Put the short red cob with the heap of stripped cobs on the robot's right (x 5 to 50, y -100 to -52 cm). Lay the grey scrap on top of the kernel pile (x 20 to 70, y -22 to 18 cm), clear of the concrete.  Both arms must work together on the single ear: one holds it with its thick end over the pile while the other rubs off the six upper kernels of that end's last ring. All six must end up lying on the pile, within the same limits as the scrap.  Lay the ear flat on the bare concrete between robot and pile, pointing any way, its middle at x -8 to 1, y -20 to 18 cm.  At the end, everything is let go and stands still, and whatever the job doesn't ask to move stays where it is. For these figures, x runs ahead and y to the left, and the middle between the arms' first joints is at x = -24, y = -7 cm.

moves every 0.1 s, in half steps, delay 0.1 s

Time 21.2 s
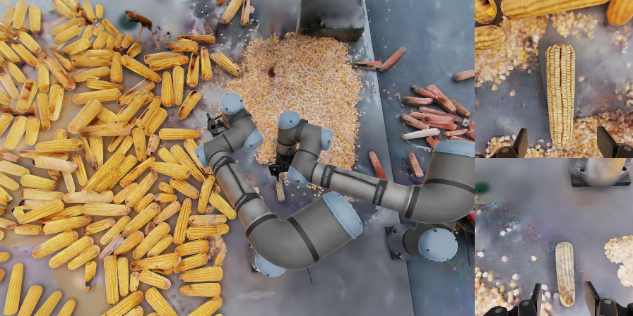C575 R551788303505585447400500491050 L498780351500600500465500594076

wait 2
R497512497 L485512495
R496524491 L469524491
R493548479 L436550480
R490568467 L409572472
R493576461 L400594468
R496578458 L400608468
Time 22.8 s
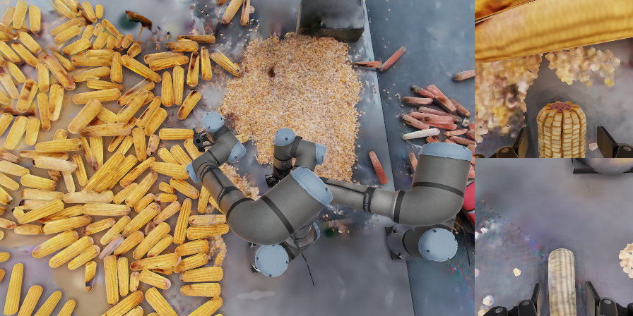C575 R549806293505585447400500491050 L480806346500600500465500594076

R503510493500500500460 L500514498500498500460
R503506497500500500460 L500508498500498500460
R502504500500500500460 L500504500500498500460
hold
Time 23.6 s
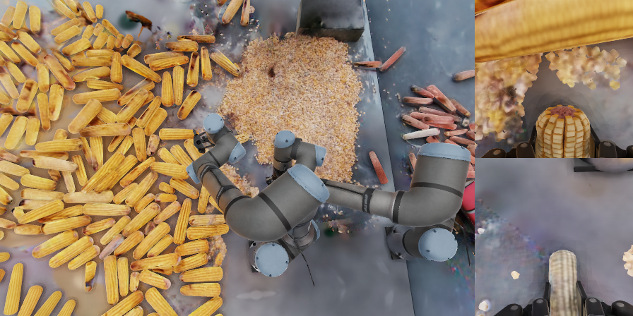C575 R550808292505585447400500491029 L480809346500600500464500593051

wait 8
R500478500 L500480500
R500456500 L500460500
R504414509500508500490 L500430500498482502490
R506374517500518500490 L498404502497464505490
R525362554500530500490 L503386505495440507490
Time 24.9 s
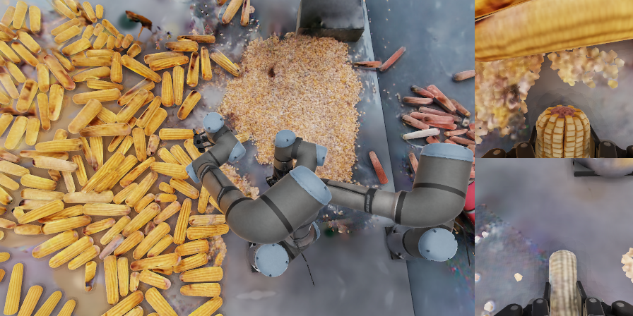C575 R550804292505585447400500491029 L480806346500600500462500592051

R543360587500540500490 L510374508494422510490
R565390631500544500490 L522378515492410510490
R583422664500544502490 L534384523490404510490
R596450687500544502490 L553402535487400507490
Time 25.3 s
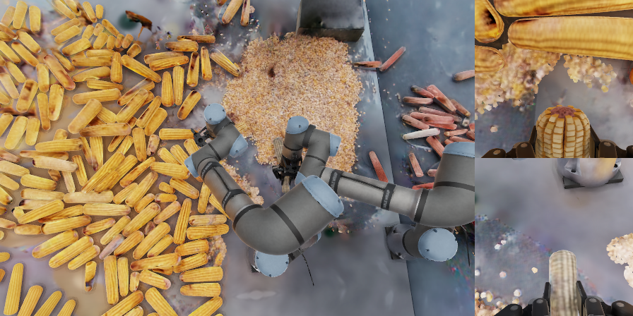C575 R554789301497585447400501506029 L481792347498600496436501577051

R606470701500544502490 L568416544486398503490
R610482709500544502490 L589438556485398499490
R612488712500544500490 L603456565485396495490
R613496714500542500490 L617472574482396494490
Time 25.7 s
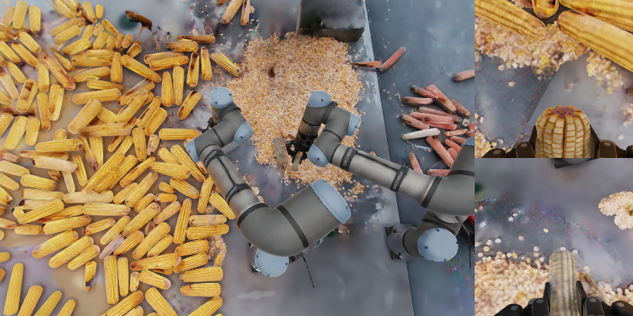C575 R566784324487585449403500524029 L489782351499599490410503544051

R613496714500542500490 L626482582482396492490
R615498714500542500490 L632490584482396492490
R615498714500542500490 L635494588482398492490
R615498716500542500490 L637496587484398491490
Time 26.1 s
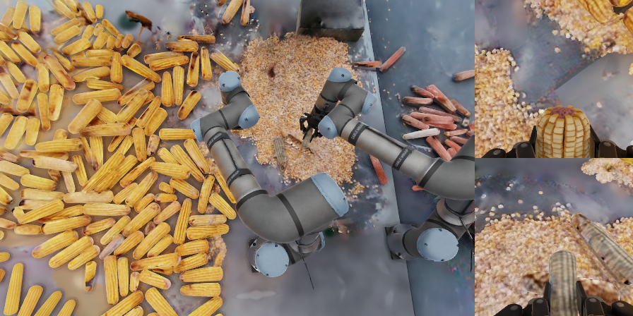C575 R580784350478585451409500541029 L503780361508598484400508501051

R615498716500542500490 L637496587484398491490
R615498716500544500490 L638496589484396491490
R615498716500544500490 L638496589484396491490
R612508710500542500490 L638496589482396492490
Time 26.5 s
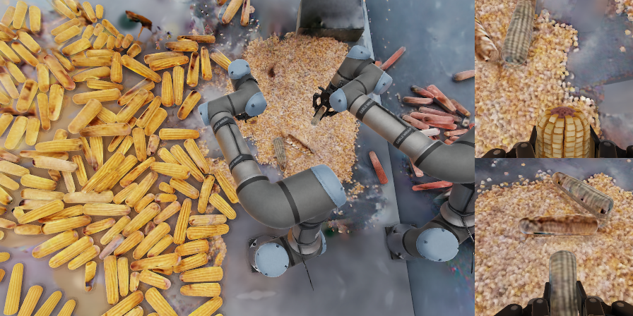C575 R593784376470585456418500557029 L520780371518597483410510458051

R611516704500542500490 L638496589482396492490
R593546672500540500490 L638496591482396492490
R577572638500542500490 L640496591484396491490
R552586593500532500490 L641502595484398491490
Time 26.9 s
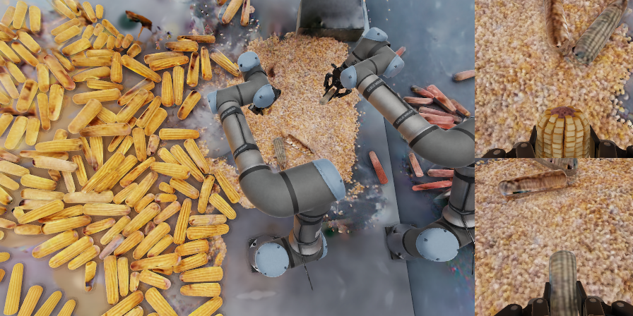C575 R606787400463585462429500570029 L536780382528595486436508423051

R532594558500524500490 L643506596484398491490
R518580533500514500490 L629520587484398491490
R508568517500508500490 L614530576486398491490
R504546507 L587540558490406490490
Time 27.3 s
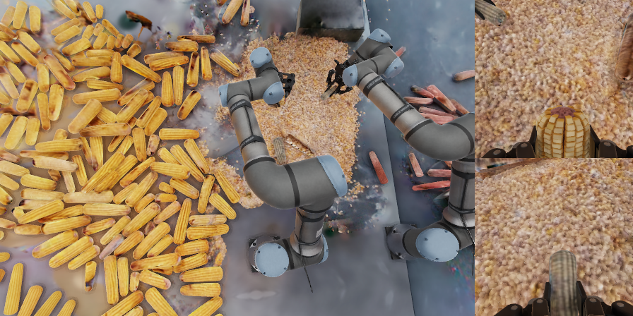C575 R610797409459585466437500578029 L552781393536593494475503403051

R503528503 L563548541493414489490
R502514502 L540556524496436491490
R502506500 L524562513498454492490
R500502500 L513558505499474494490
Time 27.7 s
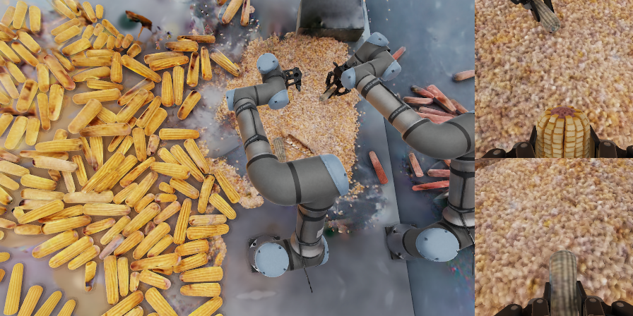C575 R611802409458585467438500578029 L561787399539592505511500401051

L507552503500486498490
L504536501500494498490
L502524502
L502514500
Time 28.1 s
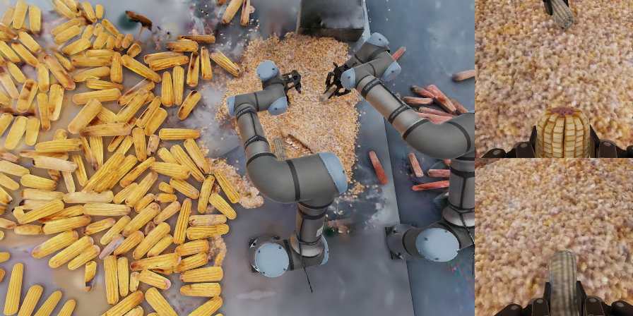C575 R611802409458585467438500579029 L562793400540591508519500402051

L502506500
hold
hold
hold
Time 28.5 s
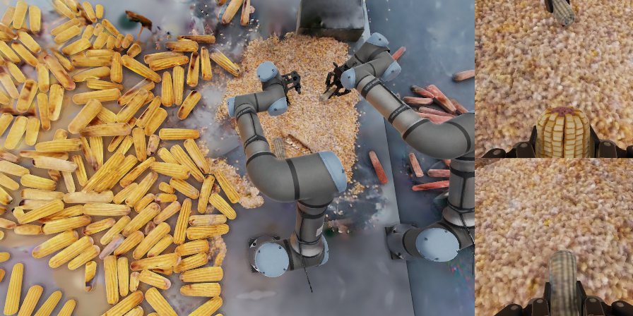C575 R611802409458585467438500579029 L562794400541591508520499402051

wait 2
R500500500500498500514
R500500500500498500513
R500500500500500500513
R502502500500500500513
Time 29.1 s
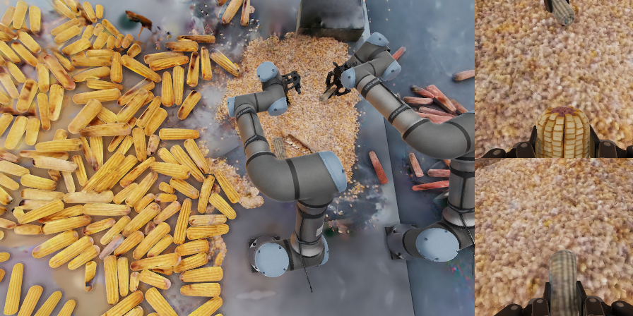C575 R611802409458585467438500578029 L562794400541591508520499402051

R502502500500500500512
hold
hold
hold
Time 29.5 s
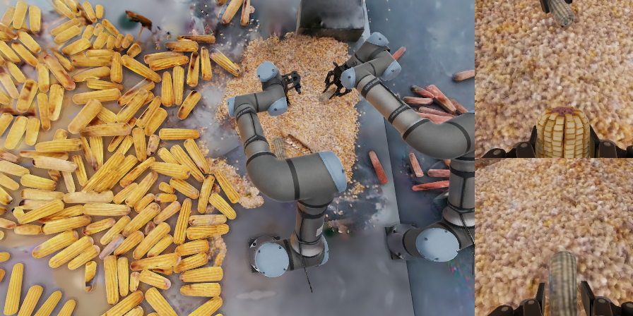C575 R611802409458585467438500578042 L562794400541591507520499402051

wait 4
R508482506
R515466513
R513432511495506507500
R506404509489514515500
R481392498483524526500
R458388489477532536500
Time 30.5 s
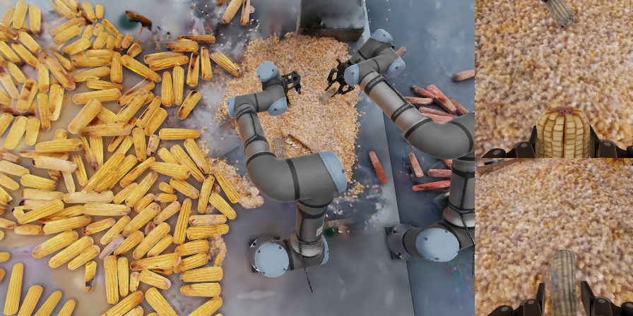C575 R612796410456583466439500580042 L562794400541591507520499402051

R411406477473538545500
R372426468471542554500
R351452467474542555500
R342472465474542555500
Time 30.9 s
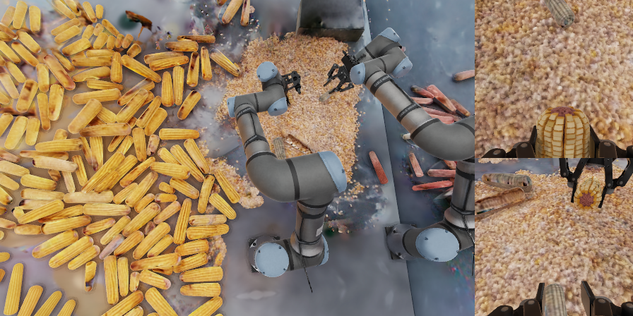C575 R603785408437570466452499588042 L562794400541591508520499402051

R353490466477538551500
R365502467480534548500
R382520470483530543500
R393528471486528538500
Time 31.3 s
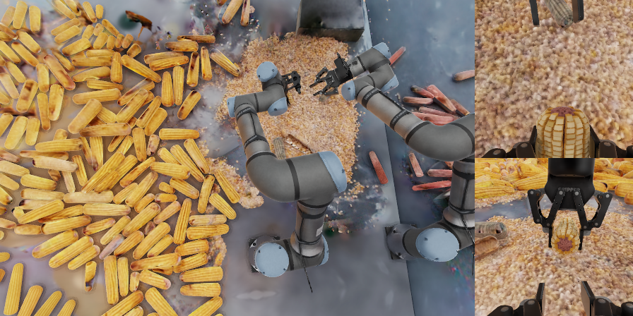C575 R585784405419552473468499595042 L562794400541591508520499402051

R417526476489522531500
R433524478491516525500
R457516483494510518500
R473512490496506511500
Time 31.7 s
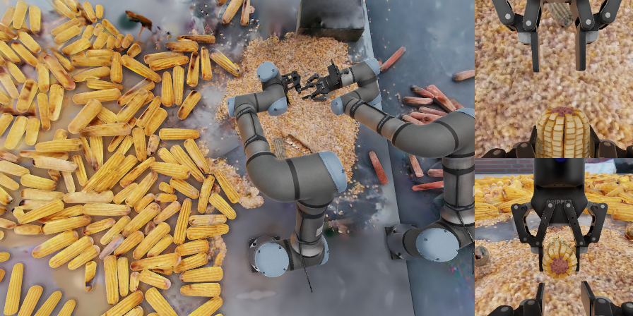C575 R574787403410539480478500598042 L562794400541591508520499402051

R486506493497504507500
R493504495
R495502497
R497502497
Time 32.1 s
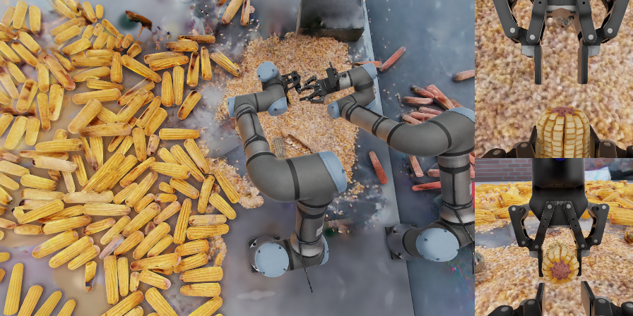C575 R572788402408535482481500598042 L562794400541591508520499402051

hold
hold
hold
hold
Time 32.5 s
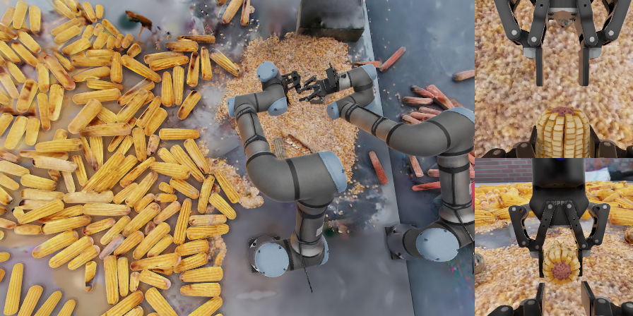C575 R572788402408535482481500598042 L562794400541591508520499402051

hold
R485484495455514492500
R469468489410528484500
R460458495378540479500
R456448504363546474500
R458452516369544475500
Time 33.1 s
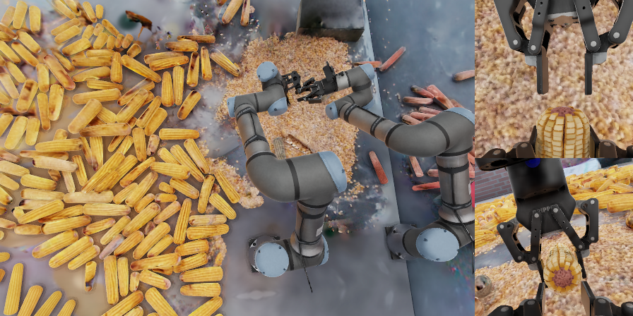C575 R569786401408534480491530595042 L562794400541591508520499402051

R460458524380542476500
R465474518414530483500
R470490511444520488500
R474500504468510495500
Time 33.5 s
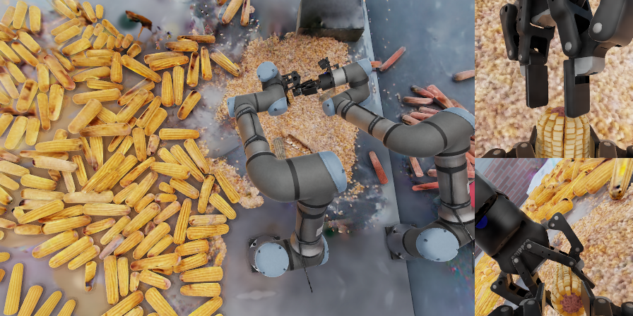C575 R564781403408533479510572569042 L562794400541591508520499402051

R479504499485506497500
R485500495494502499500
R488494492
R492488492
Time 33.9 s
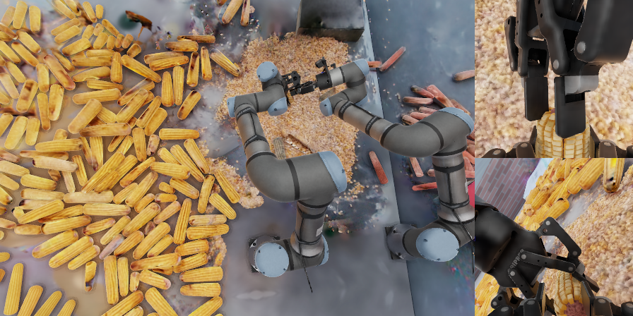C575 R562781403408532479514578561042 L562794400541591508520499402051

R493484489
R494482491
R493478495
R494478499
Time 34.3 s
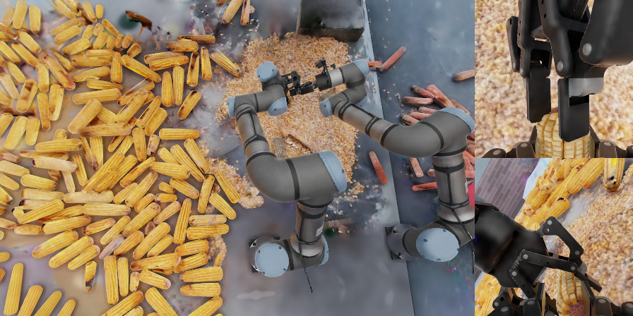C575 R561781402408533479514578560042 L562794400541591507520499402051

R495480503
R494478508
R494476510
R505478505524492507500
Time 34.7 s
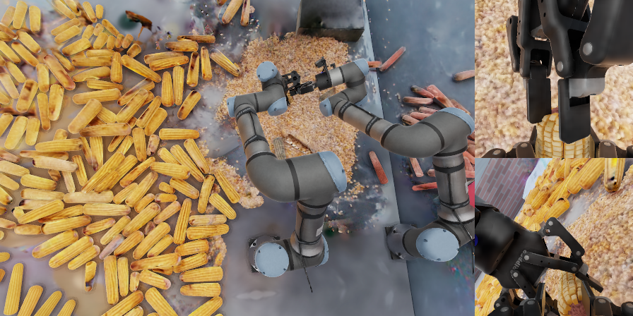C575 R561780402408533479514579560042 L562794400541591508520499402051

R519480502548484512500
R523486493567476515500
R524496486580470518500
R513508485565476514500
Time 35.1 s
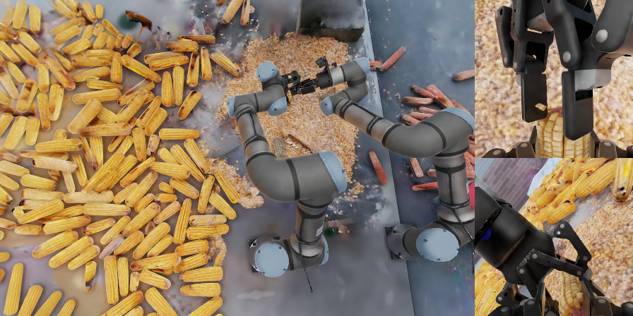C575 R562779402408533479508569572042 L562794400541591508520500402051

R501512485545484510500
R491512490528490506500
R486510491515496503500
R488506491509498502500
